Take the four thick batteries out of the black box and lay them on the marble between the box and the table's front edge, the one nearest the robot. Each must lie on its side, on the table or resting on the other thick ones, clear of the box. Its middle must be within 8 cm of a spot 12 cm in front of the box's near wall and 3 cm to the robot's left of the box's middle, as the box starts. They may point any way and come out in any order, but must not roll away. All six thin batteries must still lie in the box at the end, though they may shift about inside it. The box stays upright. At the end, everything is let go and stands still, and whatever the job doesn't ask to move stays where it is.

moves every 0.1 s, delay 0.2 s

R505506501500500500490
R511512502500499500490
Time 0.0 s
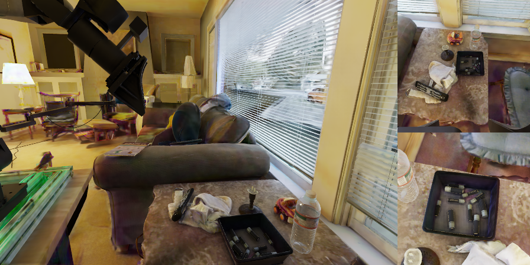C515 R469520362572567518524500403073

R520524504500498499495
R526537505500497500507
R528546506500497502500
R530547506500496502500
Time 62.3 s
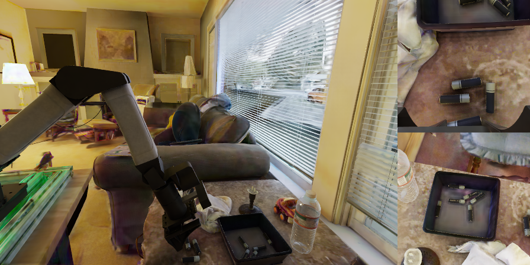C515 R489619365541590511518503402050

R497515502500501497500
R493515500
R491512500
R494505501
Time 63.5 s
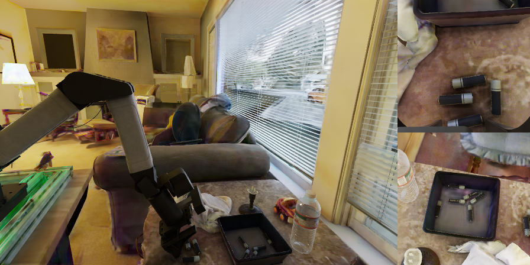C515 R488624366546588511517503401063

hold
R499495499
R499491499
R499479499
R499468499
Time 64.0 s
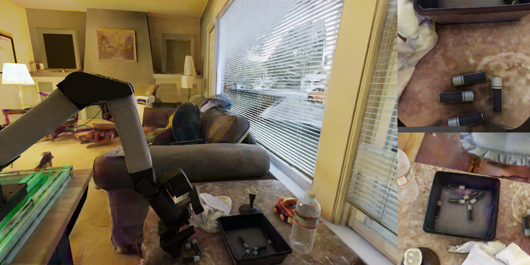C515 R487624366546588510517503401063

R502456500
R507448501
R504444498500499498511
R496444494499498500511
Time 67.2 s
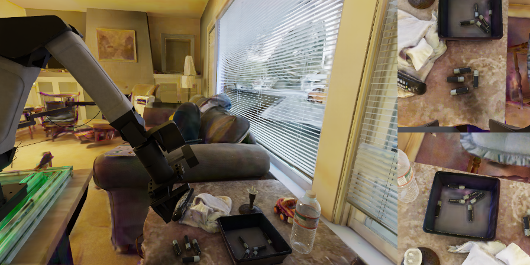C515 R483589361545589510521500402074

done
